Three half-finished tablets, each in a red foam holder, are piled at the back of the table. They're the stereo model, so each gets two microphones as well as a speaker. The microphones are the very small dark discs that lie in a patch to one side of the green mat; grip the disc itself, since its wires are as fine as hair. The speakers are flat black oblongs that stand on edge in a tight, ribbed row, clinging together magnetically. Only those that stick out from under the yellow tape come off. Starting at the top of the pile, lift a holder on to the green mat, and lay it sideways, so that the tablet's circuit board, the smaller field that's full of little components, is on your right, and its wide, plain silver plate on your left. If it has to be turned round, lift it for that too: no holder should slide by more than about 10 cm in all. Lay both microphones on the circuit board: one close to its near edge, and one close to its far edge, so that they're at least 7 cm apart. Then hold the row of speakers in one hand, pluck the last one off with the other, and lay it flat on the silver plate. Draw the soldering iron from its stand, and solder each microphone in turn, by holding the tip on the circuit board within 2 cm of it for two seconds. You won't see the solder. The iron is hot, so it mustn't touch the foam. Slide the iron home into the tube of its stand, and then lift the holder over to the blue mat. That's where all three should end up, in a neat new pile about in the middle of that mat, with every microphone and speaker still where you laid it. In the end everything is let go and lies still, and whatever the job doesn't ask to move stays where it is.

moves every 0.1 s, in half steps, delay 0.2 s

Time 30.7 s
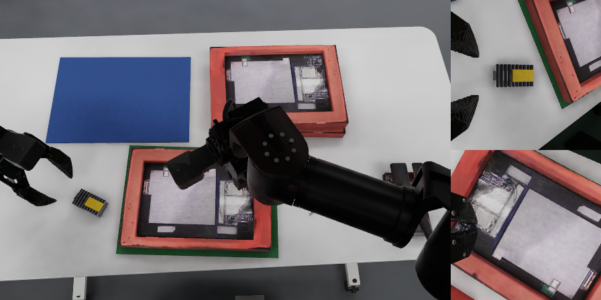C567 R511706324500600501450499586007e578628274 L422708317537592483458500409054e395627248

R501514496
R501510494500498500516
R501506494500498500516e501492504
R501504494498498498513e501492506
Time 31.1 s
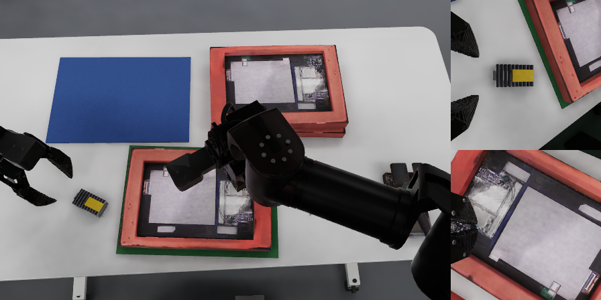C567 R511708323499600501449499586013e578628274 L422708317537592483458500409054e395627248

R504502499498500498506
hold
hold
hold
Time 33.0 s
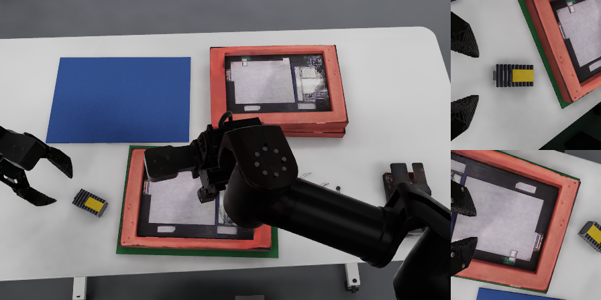C567 R486701318467594506482488598033e571639266 L422708317537592483458500409054e395627248

R379494465493542548507
R381500465493544548510
R383504465493544548507
R397512465492538543509e456532414
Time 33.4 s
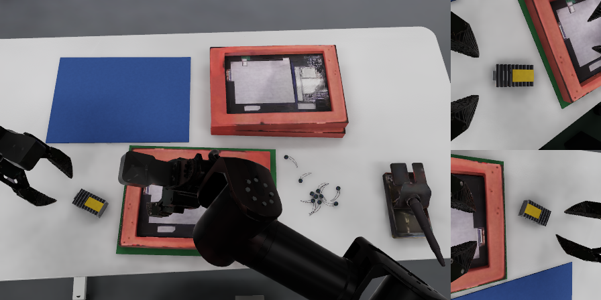C567 R462700314443579520516488598043e560651250 L422708317537592483458500409054e395627248

R416518471492534537506e487514456
R451516489495524521506
R470516489497514514500
R481506494498506508500
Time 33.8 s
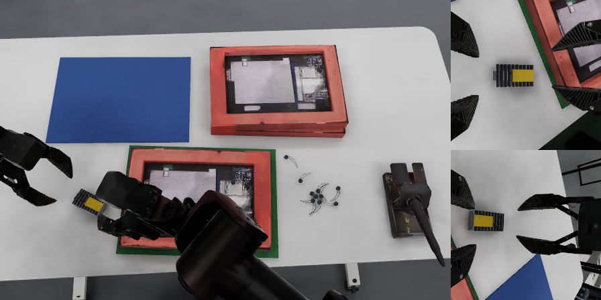C567 R444702309430563533542499591053e553657236 L422708317537592483458500409054e395627248

R493506494e503500503
hold
hold
R503500503
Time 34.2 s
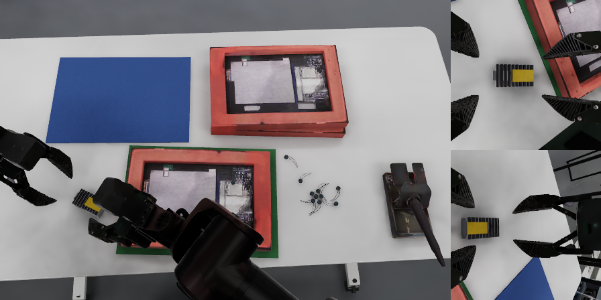C567 R442703307429562533543501590054e553657235 L422708317537592483458500409054e395627248

hold
R490518508
R478534514
R472542514
R470538516
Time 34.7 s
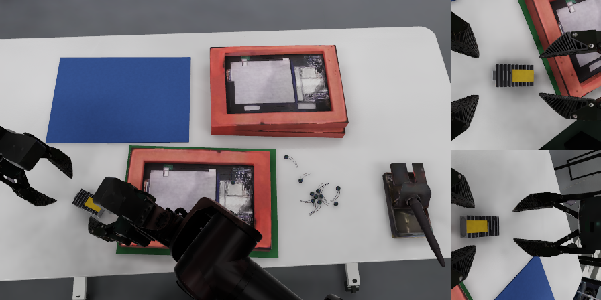C567 R440707309429562534543501590054e552656239 L422708317537592483458500409054e395627248

R478526514 L516510493
R488516510 L534520487500498500500
R493504505502498500460 L530522484
R496500501502498500460 L520518486e494498492
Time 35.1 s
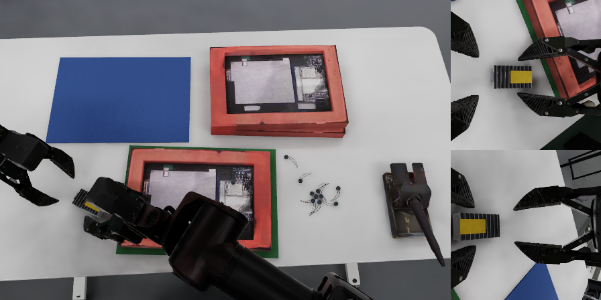C567 R436712311429562534543501590051e552653245 L426710316537591484459500409054e395628247

R498498500500500500460 L508510494e494494499
R500500498500500500465e507494514 L499502496
R500500498500500500465e507494514
R502500502500498498465
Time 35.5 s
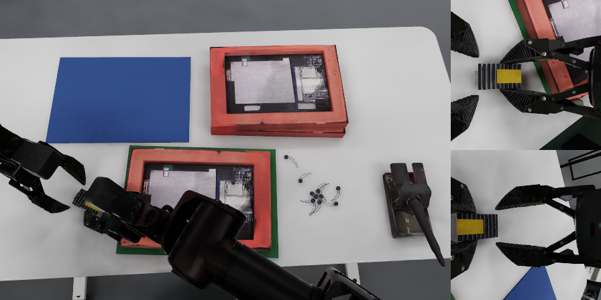C567 R436712311429561534543501590036e552653246 L428712315537591483458500409054e395628246

hold
hold
hold
hold
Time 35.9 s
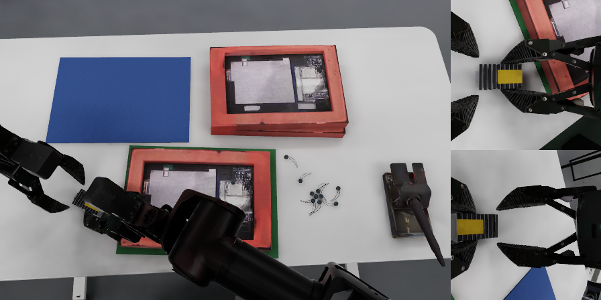C567 R436712311429562533542500591036e552652248 L428712315537591483458500409054e395628246

hold
hold
hold
hold
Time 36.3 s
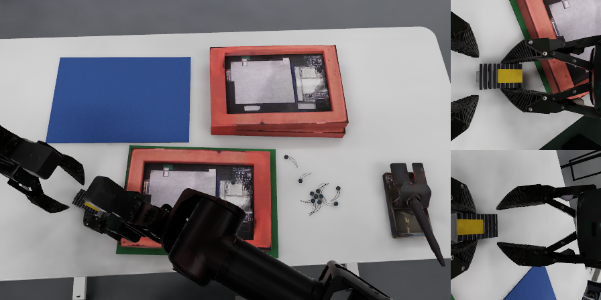C567 R436712311429562533542500591036e552652248 L428712314537592483458500409054e395628246

L500500500500498498500
L502500500500496498500
L500500498500496500460
L500500498500498500460
L500500500500500500460
L500500500500500500472
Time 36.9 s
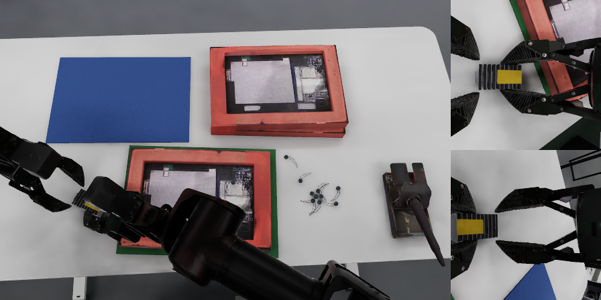C567 R436712311429562533542500591036e552652248 L428712315537591484460500408027e394628245

L502500500500500500485
L502500500500500500485
L502500500500500500485
L491500504
L479500510
L468498513
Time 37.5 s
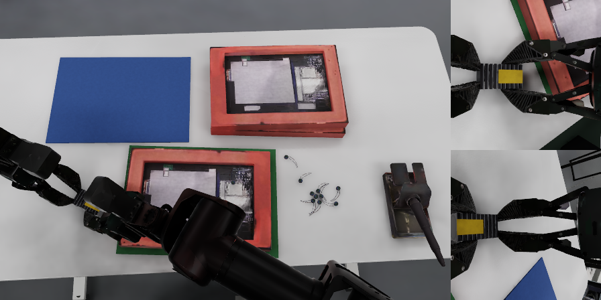C567 R436712311429562533542500591036e552652248 L427712315537591484460501409015e395628246

L466496515
L479498510
L493498505
hold
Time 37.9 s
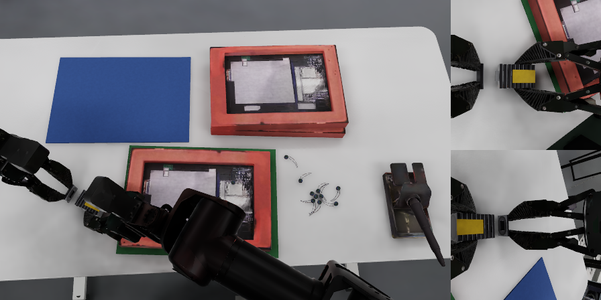C567 R436712311429562533542500591036e552652248 L422711317537591484460501408015e395627248

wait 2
R500500500500500500519
R500500500500500500519
R500498500500500500517
R500498500500500500509
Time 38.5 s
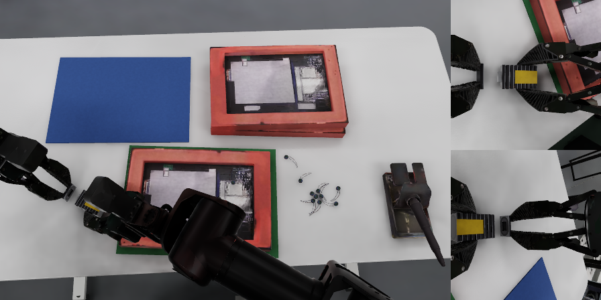C567 R436712311429562533542500591048e553652249 L422711317537591484460500408015e395627248

R516480493e531494517 L502476498502500500490
R532464487e551494518 L504450499503502503490
R572458490500508502500 L531444499521512517490
R601460488495516505500 L562452498538522533490
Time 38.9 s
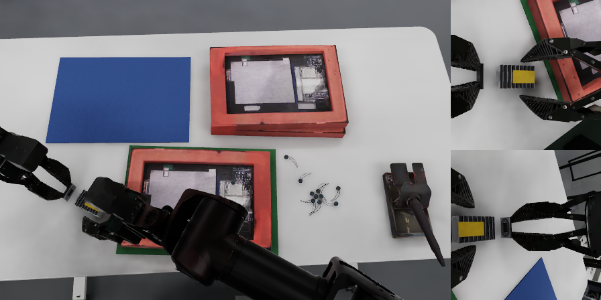C567 R440707309429562533543501590054e560652247 L423705318534593487459502409015e392625244

R633476493490524508500 L585468486545530539490
R645480502488530510500 L586482484547532539490
R651484501486532509500 L586494482545530539490
R648478500488532510500 L591496486545530539490
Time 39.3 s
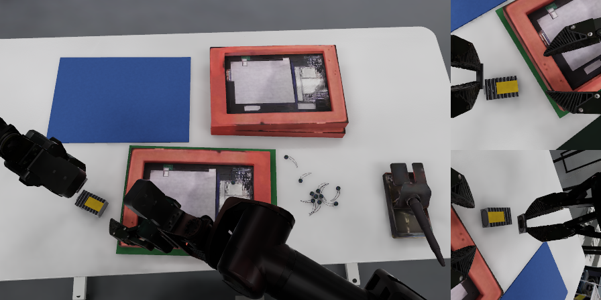C567 R461702307431561539554508583054e576653240 L435699318510599511443514419015e388624238

R648474500488530508500 L596498485545530539490
R648470500488530508500 L596502483543530538490
R649466503488532508496e569474411 L596504483543530538490
R648466500488532508500e562468407 L596504485543530538490
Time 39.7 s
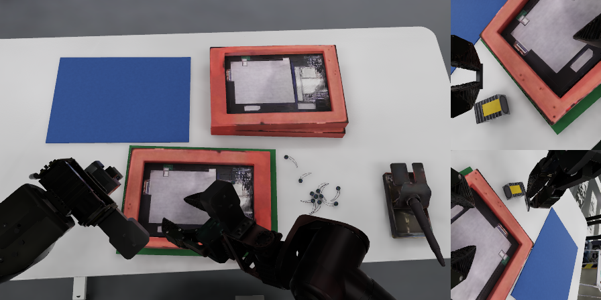C567 R492696306436560548571521567054e595650222 L453698317483586548421517441015e395634236

R648464498488530508495 L594502482543530538490
R649462501488530508500 L589504485543528538490
R649462501488532506500 L583504486537526535490
R649462501488532506500 L575502486534524532490
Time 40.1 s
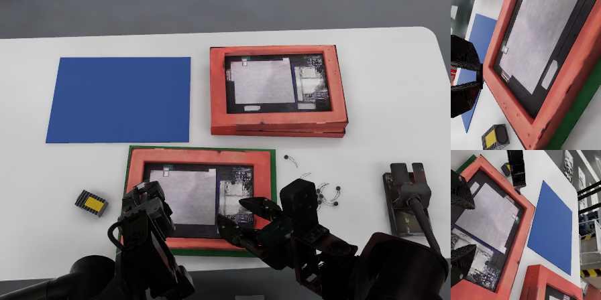C567 R519688305442561555581532549049e607642206 L471696316475560576408509463015e407645236

R648462498488530506500 L549514491524516522490e544532479
R652462499489530504500e518456428 L528530492511508513490e533526473
R650462499488530506500e507464434 L507528495503502505490
R648458500490532508500 L502518498
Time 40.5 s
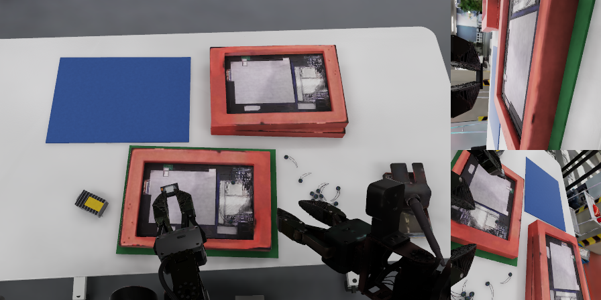C567 R546680304450563559586541529049e614633194 L480699314476544586404500473015e415650234

R652466499488532506500 L500512500
R654472498488532506500 L500510500
R656484498488532506495 L500506500500500500516
R655496496488532506495 L500504500500500500516e506508483
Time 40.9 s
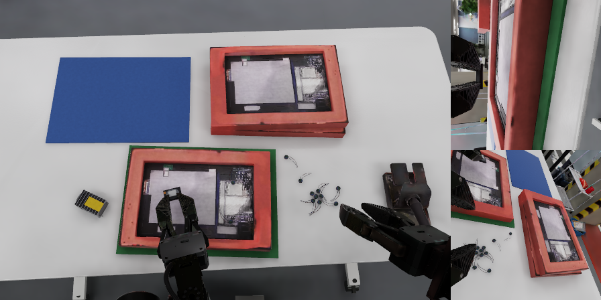C567 R570674303458565563587547510049e615627186 L480701314476544587404500473015e417652232

R649520494488530506495 L500502500500500500514e507508479
R644540496488530506500 L498502498500498500506
R618558496490524506500
R595564497493520505500
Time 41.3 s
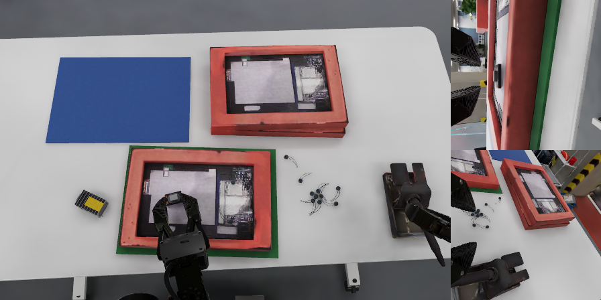C567 R598678302467569565585552488044e616624183 L480701314476544587404500473030e417653230

R560552499495512503500
R533542497495506503500
R514518501
R504506501e495510503 Le503504488
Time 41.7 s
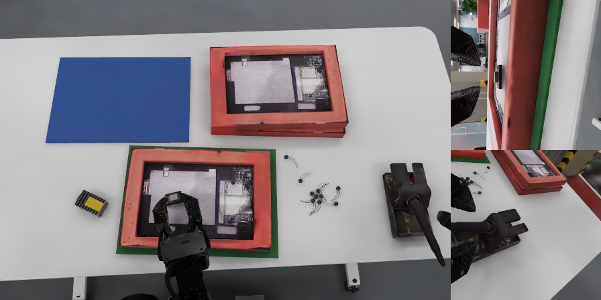C567 R612689301472570565582553478044e616624183 L480701314475544587404500473030e418653229

Re494510501 Le502504490
hold
hold
hold
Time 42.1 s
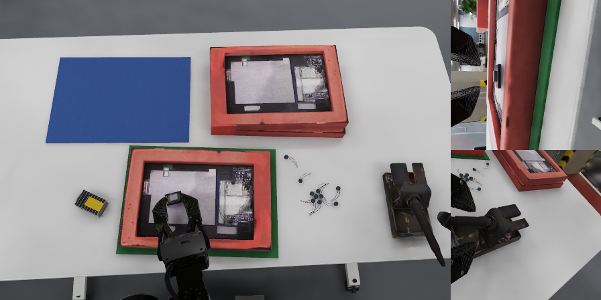C567 R612689301472571565581553477044e615626185 L480702314475544587404500473030e417653229

hold
R485518505 L498474500498498498500
R468536513 L495450497497498493500
R451546516 L476460488488488473500
R451548516 L458484476477476456500
R465534511 L449500470473472447500e458488452
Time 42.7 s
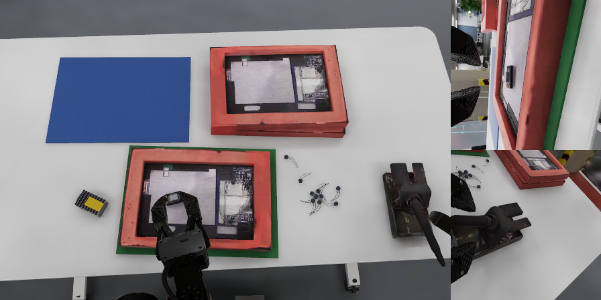C567 R608695303473571565582553477044e614628185 L479695313477550584405507469030e414652227

R478522505 L450506468473472445500e455482447
R493510503500500500460 L444508465471470446505
R494504501500500500460 L446506465471472446505
R496502501500500500465 L447504470473472447505
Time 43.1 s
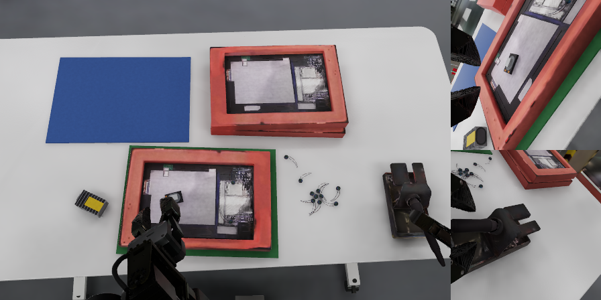C567 R604700304472571565582553477035e612631186 L469697306486573567422533447031e405647220

R500502500500500500482 L446506467473472449500
R500502500500500500482 L448504468473472449500
R500502500500500500482 L445504469473472449500
L443504469473472449500
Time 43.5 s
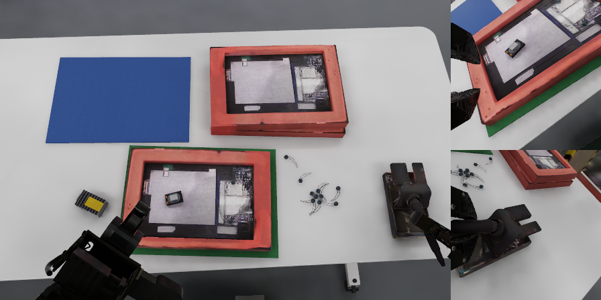C567 R603700305472571565582553477019e612631186 L461698299507587549452546425035e392636213

L443504469474474453500
L459500481482482471500e465438472
L463500483483484474500e478448472
L466504478482480463500
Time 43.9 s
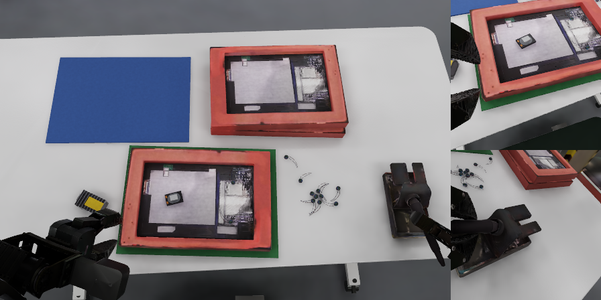C567 R603700305472571565582553477019e612631186 L452699294529589537480543412035e381620207

L458506485484482472505
L466508488487488483505
L483504494494494492500
L490502500
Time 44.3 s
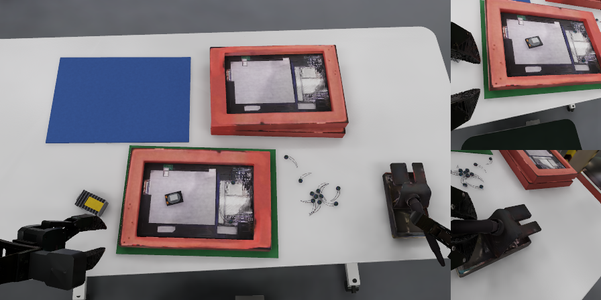C567 R603700305472571565582553477019e612631186 L447699290544584531498535406039e378612202

hold
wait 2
R500498498494500501490
R501492496490500500490
R502486484490500500490
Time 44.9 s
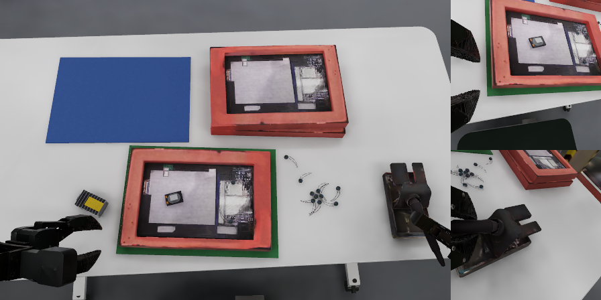C567 R603700304472572563581553476019e613630187 L447699290544585530499534406040e378612201

R501482476492500500490
R504470456
R505462442
R510456428
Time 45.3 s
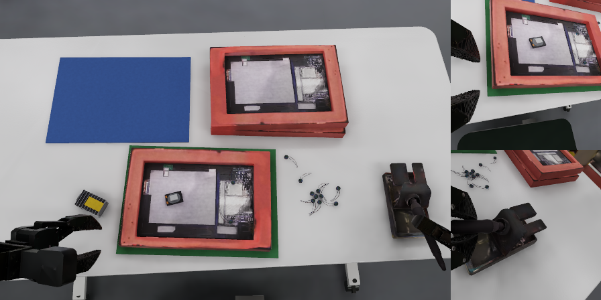C567 R603697300472575559581552473019e613628184 L447699290544585530499534406040e378612201

R510454420
R511462435
R509472453
R505482479
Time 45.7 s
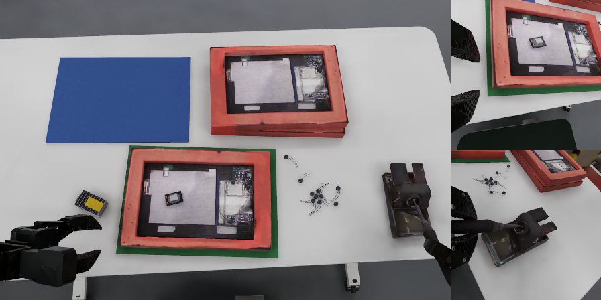C567 R604690286472575559581552473019e610624174 L447699290544585530499534406040e378612201

R506490493
R504494501
R504494501
R504494501
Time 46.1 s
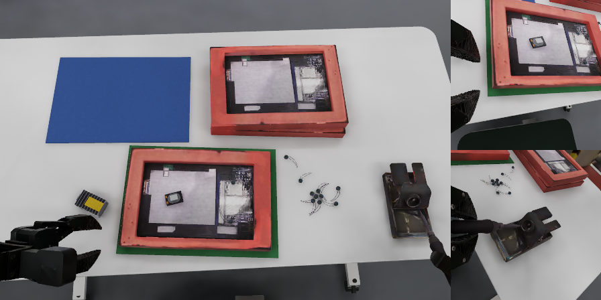C567 R604688283472576559581551473019e608622170 L447699290544585530499534406040e378612201

R504494501
R502496500
hold
hold
hold
